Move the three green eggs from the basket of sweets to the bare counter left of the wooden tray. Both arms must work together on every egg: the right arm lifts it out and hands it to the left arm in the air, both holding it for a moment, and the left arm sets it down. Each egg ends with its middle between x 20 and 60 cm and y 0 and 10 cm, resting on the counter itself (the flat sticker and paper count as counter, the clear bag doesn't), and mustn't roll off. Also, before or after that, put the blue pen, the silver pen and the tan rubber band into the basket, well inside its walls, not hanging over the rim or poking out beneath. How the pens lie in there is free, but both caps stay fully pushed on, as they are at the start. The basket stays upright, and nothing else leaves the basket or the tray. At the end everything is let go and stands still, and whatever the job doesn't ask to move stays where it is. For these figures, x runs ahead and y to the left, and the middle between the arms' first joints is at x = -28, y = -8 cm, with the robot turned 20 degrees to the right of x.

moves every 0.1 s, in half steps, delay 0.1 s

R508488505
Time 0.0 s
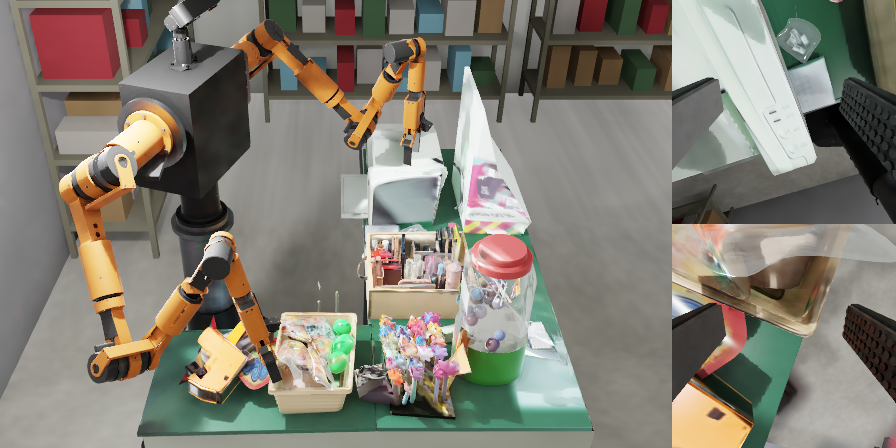C534 R466801551526596490534481408072e399780541 L553772732500600499464499407071e523753762

R521474516 L496504499
R536460529 L496504499
R549448540 L497504499
R561460550497480503500 L497504499
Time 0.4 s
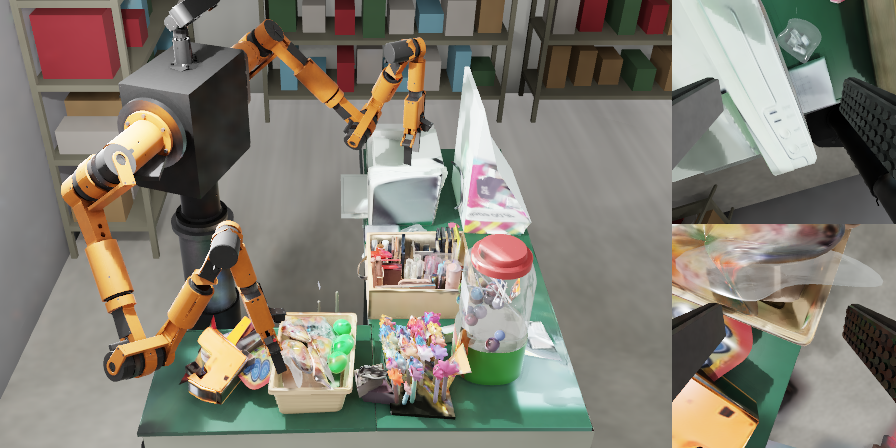C534 R470795554526596490534481408072e409778542 L553772732500600499464499407071e523753762

R568476558495462508500 L497504499
R569490562495454510491
R574498564494450513491e572460510
R574502564494450513488e571460515
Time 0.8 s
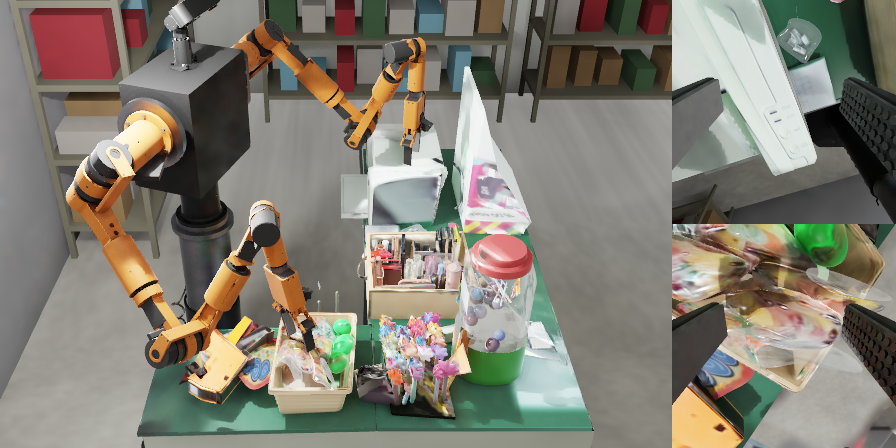C534 R483792565520598492559482422067e427771546 L553772732500600499464499407071e523753762

R574502563493450511494
R560502555495458508494
R551502547496464508500
R538500535498476505500
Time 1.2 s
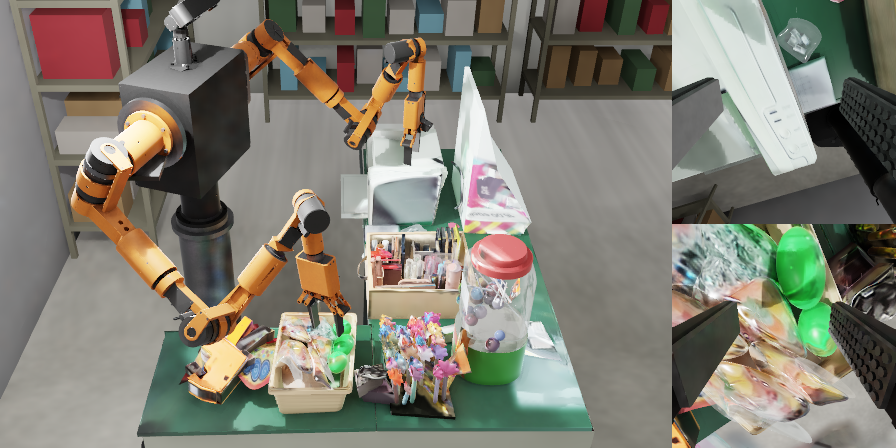C534 R496793577513599494584486448057e440764550 L553772732500600499464499407071e523753762

R526498525499486503500e524496532
R514498516500492500500e511502526
R506498511
R504498505
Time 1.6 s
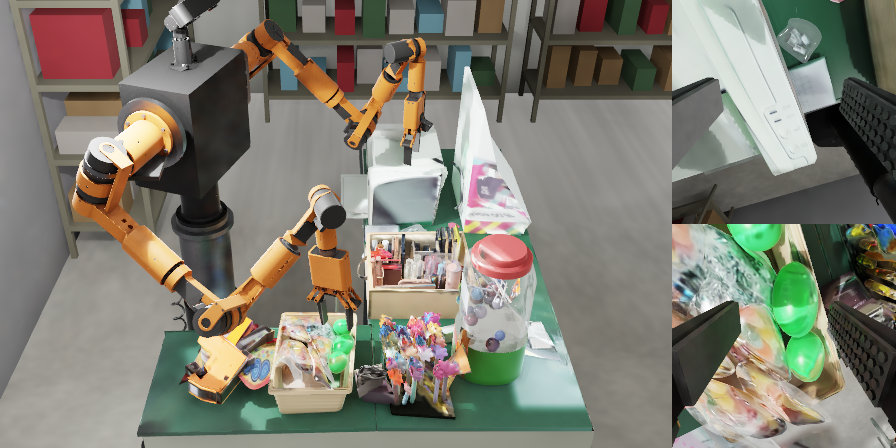C534 R500794581511599494589488457056e444762554 L553772732500600499464499407071e523753762

R506498504
R504498505
R503498503
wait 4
R507514495
R512528491
R512546491500498500495
R512560491498498501495
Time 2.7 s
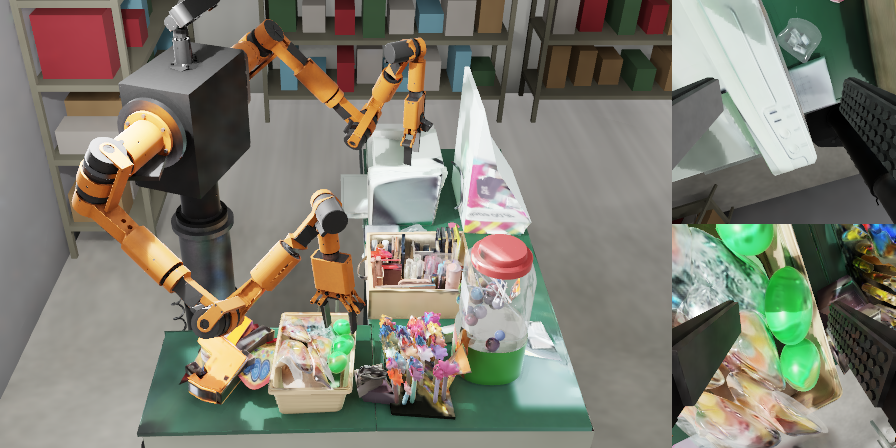C534 R503797580512599495589487457056e443763554 L553772732500600499464499407071e523753762

R507548495e480526516
R503534497e485524518
R500518500503502501478
R500504500502502499478
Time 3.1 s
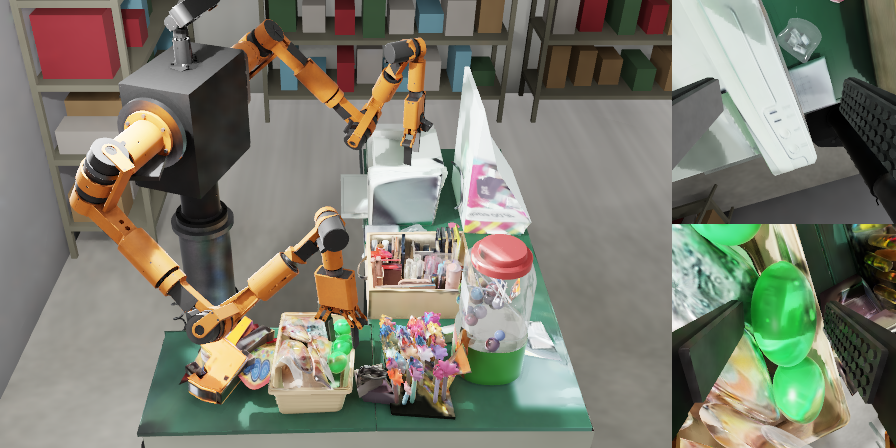C534 R504806579511599494590487457048e439767555 L553772732500600499464499407071e523753762

R500500500500500500485
R500500500500500500491
R500500500500500500491
R500500500500500500491
R500484500 L503498490497506499500
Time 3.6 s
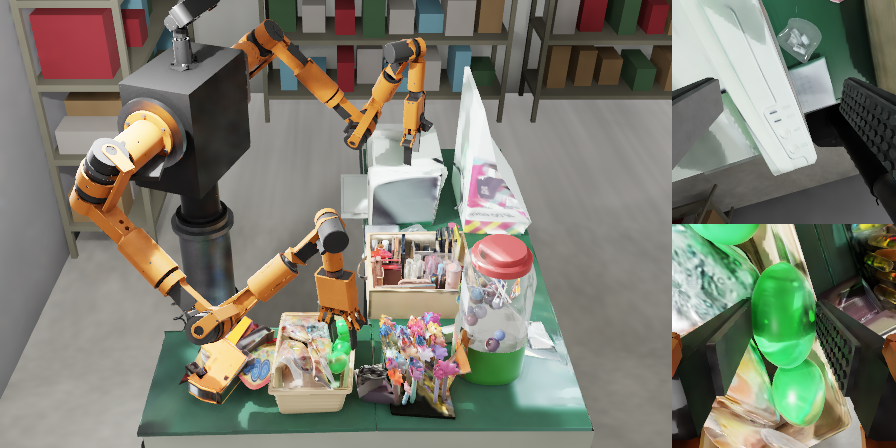C534 R504806579512599495589487457040e439767555 L553772732500600499464499407071e523753762

R500466500 L506498481496510495500
R501440502 L510498469493518492500
R501418502 L512498457490524491500e507490525
R510408533 L516496443487532488500e508488529
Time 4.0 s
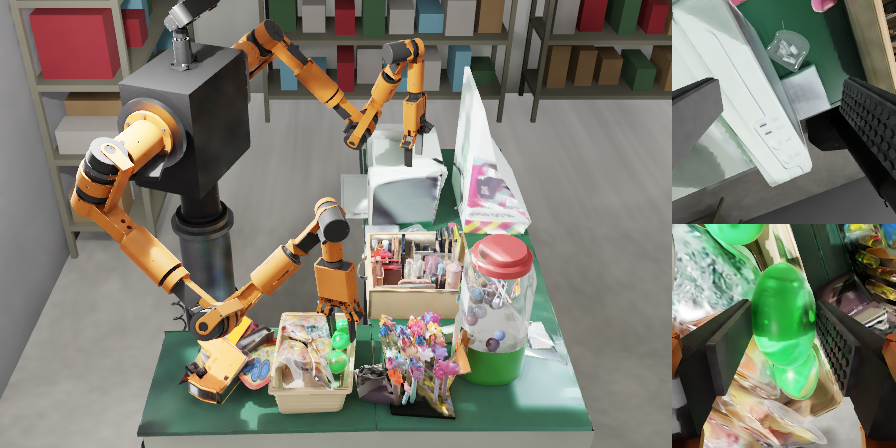C534 R503798579511599494589488457040e443764556 L554772726504600495454497411071e523753762

R518406562e567452563 L518494434484538485500
R530430587502500499490e564458588 L520494427483540483500
R535458598503506501490 L522494426483542483500
R534474583515524507490 L518494426481542483500
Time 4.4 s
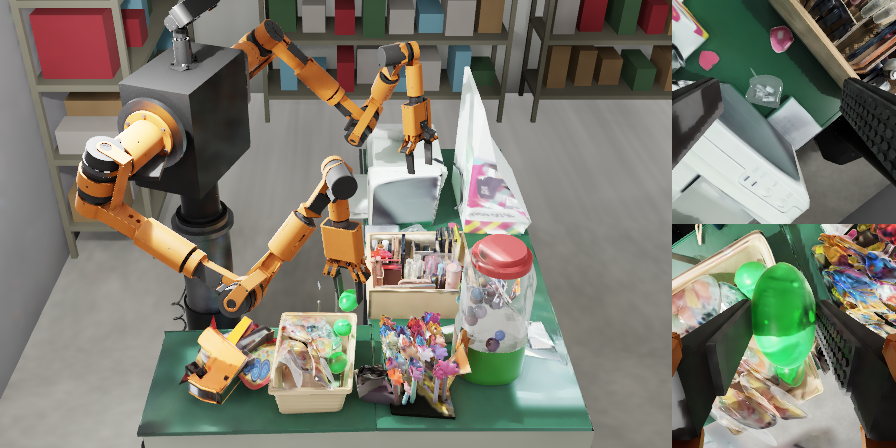C534 R508781593511599495589488455040e455755567 L558771711512597481430494429071e524752765

R531484561528540511490 L514494427482540485500
R531490557530546512490 L508496429484540485500
R534494558528546513490e513486555 L504496430483540483500
R538492558530544512490e512484551 L496494431481542483500
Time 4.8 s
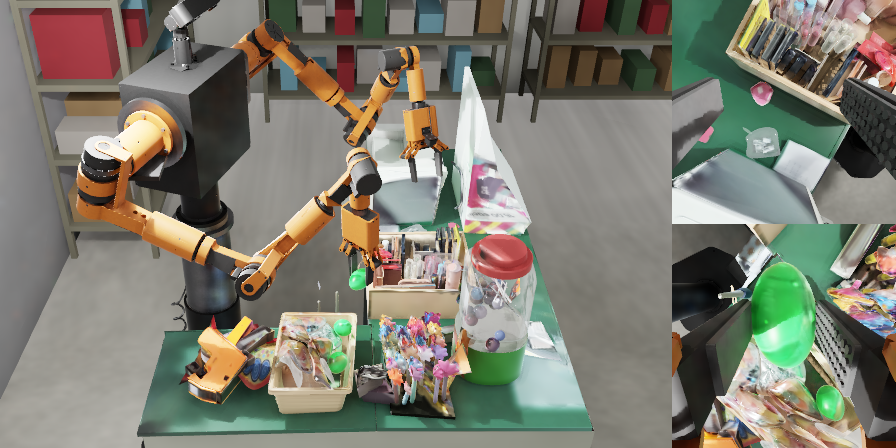C534 R515778607503599512571506430040e461750579 L561769695515592464410497456071e523753766

R539492560530546512490 L493494433482542485500
R536494559530546512490 L488494436484540485500
R538492558530544512490 L481494437483540483500
R538492558530544512490 L476496439481540483500
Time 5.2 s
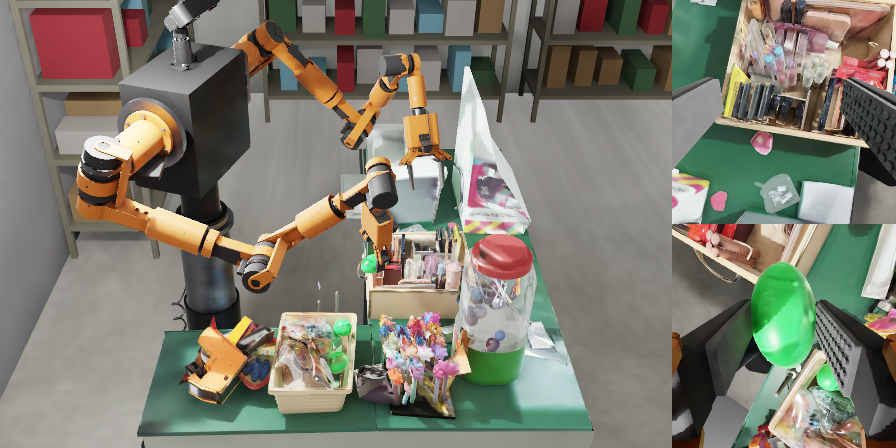C534 R524777619502594533541529413040e463747588 L560768681512585448401506487071e521755766

R539492560530546512490 L469496439482542485500
R538494558530546512490 L466494440484542485500
R540494558529546511490 L464494443482540485500
R538494557529544511490 L463496445482538485500
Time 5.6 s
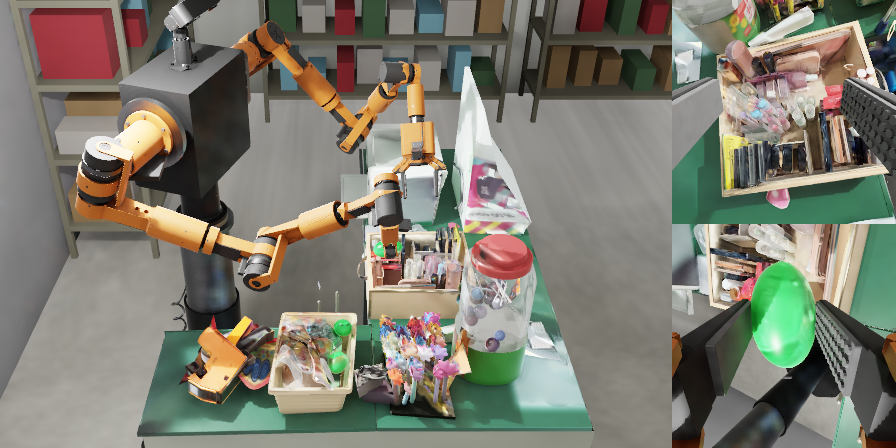C534 R532775632509585551505551414040e462748595 L553766668503576435403519518071e519758765

R538494557530544512490e483524519 L464496447484538486500
R532494548525538510490e483524512 L471494455488532490500
R527494539520530508490 L478494463490524491500
R519498529515522505490 L484498474494516494500
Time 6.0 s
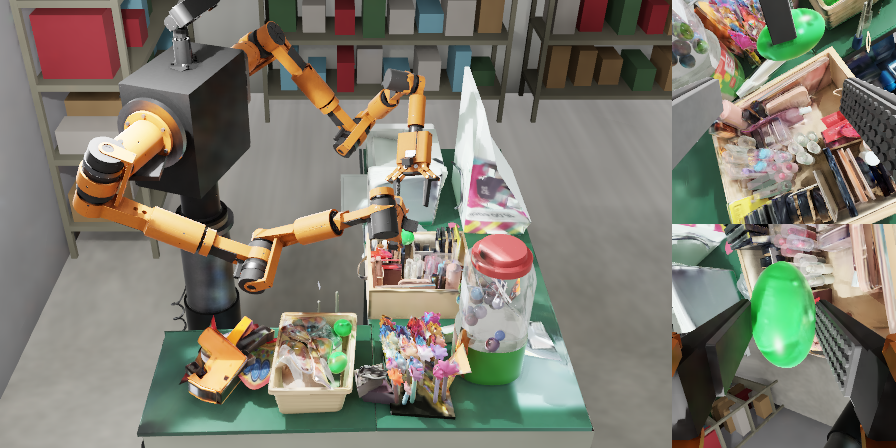C534 R540774642520575563475566429040e459753599 L546766658492569428414531540071e518760763

R513498519510514503490 L488500485494510496500
R505498509505508502490e497508491 L495500493497506497500
Re499504485
hold
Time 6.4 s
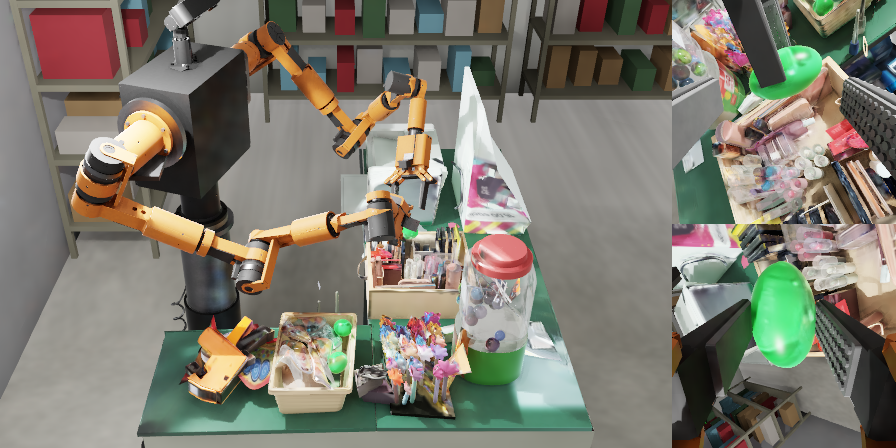C534 R542774646525572565466570436040e457755602 L544766655489567427417535545071e518761761

hold
hold
L496506489
L495514481
L491526469
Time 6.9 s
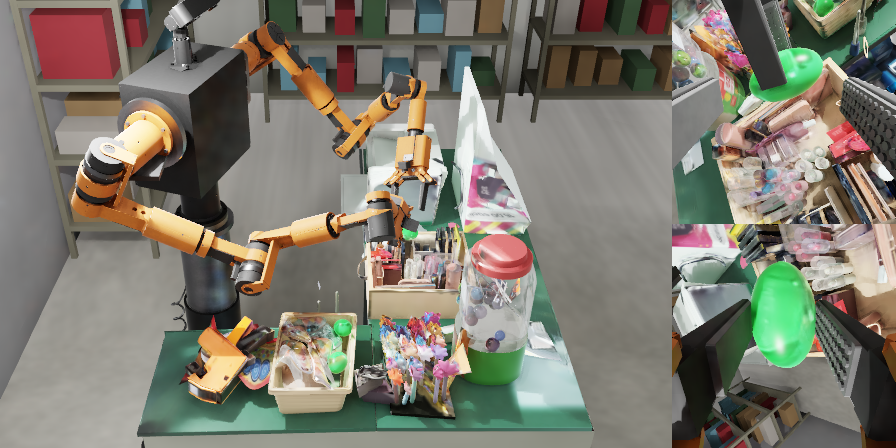C534 R542774646525572565466569436040e457755601 L544767653489567427418535545071e517761760

L489536457
L491532463
L494526470
L496520478
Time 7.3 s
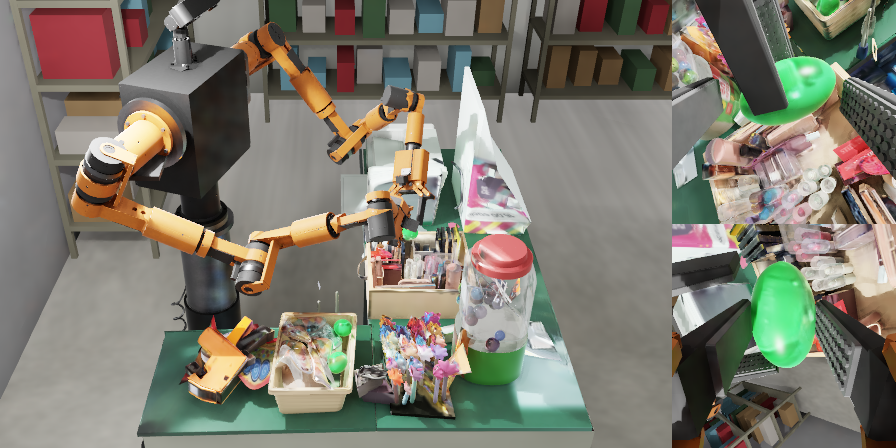C534 R542774646525572565467569436040e457755601 L542773646489567427418535545071e515764756

L496516484
L498508490500500500486
L499502496500500500486
L500500500500500500490
